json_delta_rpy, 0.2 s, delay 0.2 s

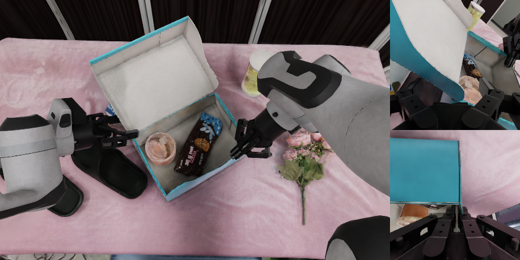R 463 -123 99, -39 55 -74, -82 -57 0, 3. L 512 176 130, 43 -74 -51, -63 -65 43, 85. Camera 217 -12 850, 38 1 -93, 5 -100 1

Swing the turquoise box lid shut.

{"right": {"grip": 0.00}, "left": {"position": {"x": -17.0, "y": -8.9, "z": 13.3}, "rotation": {"roll": 6.3, "pitch": -5.6, "yaw": -4.5}, "grip": 0.99}}
